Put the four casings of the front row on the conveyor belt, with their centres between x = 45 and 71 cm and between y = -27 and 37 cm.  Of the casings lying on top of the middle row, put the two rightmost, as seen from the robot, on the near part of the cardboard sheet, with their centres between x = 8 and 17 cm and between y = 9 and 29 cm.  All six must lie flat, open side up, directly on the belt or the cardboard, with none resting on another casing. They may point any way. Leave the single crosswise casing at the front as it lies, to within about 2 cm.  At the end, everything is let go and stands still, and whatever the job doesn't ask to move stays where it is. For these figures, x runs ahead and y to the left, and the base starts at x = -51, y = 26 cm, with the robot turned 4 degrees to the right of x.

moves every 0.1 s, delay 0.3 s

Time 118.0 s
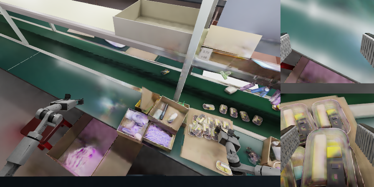C551 R643715349545558567583499445063e646617260 L390682388500567574600501500081e387631253 E500550

R500500500500500500490
R500501500500500500491
R500494500
R500487500
R498485498
R496485496
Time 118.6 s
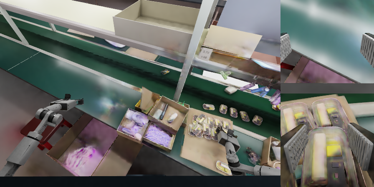C551 R643715349546559567583499444048e646617260 L390682388500567574600501500081e387631253 E500550

R487476486
R478466478
R485480485
R495496496
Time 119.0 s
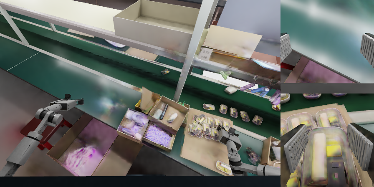C551 R641708349546558567583500444047e648615259 L390682388499567574600501500081e387631253 E500550

hold
hold
hold
R489507487500499500490e493505493
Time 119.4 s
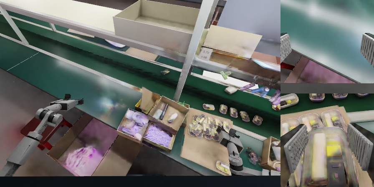C551 R635701343545559567583500444047e650614255 L390682388500567574600501500081e387631253 E500550

R462517459499498500490e477516478
R439521440500497500490e463522468
R444515450500497501490e467517473
R472507477e485507487
R495502495
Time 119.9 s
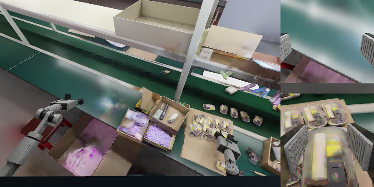C550 R631707335545557569584499445047e650620252 L395685389500567574600501499081e392634254 E500550

hold
hold
hold
R500506500
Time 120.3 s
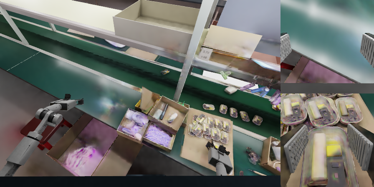C550 R620710324542559569585500448047e643624246 L395685389500567574600501499081e392634254 E500550

R500512500
R500514500
R500514500
R500514500
R500513500
R499511500
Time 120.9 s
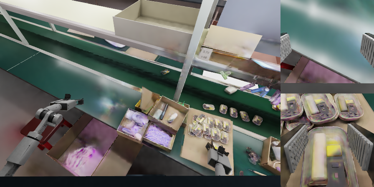C550 R621715324543558569585500448047e641625246 L395685389500567574600501499081e392634254 E500550

R500509500
R500505500500500500514
R500501500500500500514
R500500500500500501513
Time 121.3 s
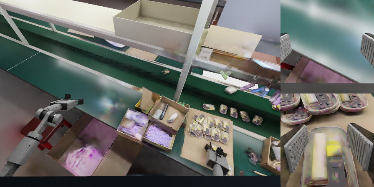C550 R621720324543558569585500448047e638626247 L395685389500567574600501499081e392634254 E500550

R500501500500500500506
hold
hold
hold
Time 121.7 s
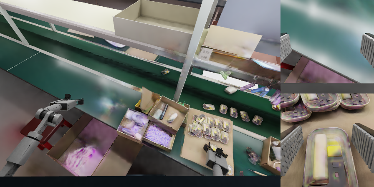C550 R621721324543558569585500448058e638626247 L395685389500567574600501499081e392634254 E500550

R500493500
R500487500
R501484501
R502484502
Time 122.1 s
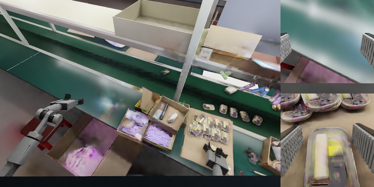C550 R620720324543559569585500448059e638626247 L395685389500567574600501499081e392634254 E500550

R504483507
R506482510
R507481512
R508481512
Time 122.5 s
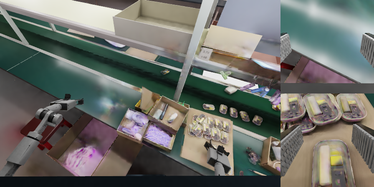C550 R620713326542558569585500448059e642625247 L395685389500567574600501499081e392634254 E500550

R505489507
R501497502
hold
hold
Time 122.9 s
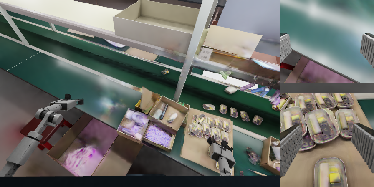C550 R623706330542558569585500448059e646622248 L395685389500567574600501499081e392634254 E500550

hold
R501500502500493500500
R501500505500487501500
R504499505500485500500
R504499504501486499500
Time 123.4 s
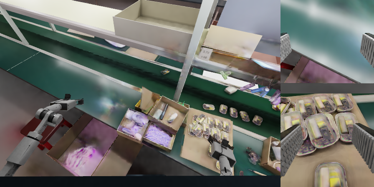C550 R623705331541558570586501449059e648621249 L395685389500567574600501499081e392634254 E500550

R504499502501492499500
R503499502500492500500
R501499504500488500500
R503499504500490499500
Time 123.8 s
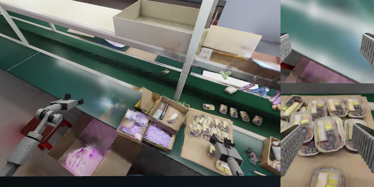C550 R624704333527557577594501466059e658614252 L395685389500567574600501499081e392634254 E500550

R502502502500496500500
R501504500
R500505500
R500505500
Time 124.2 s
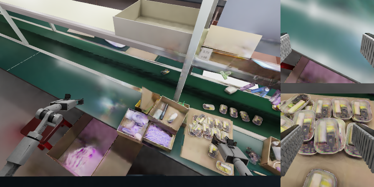C550 R625705334517558580598500479059e664609254 L395685389500567574600501499081e392634254 E500550

R500504500
R500504500
R500505500
R500503500
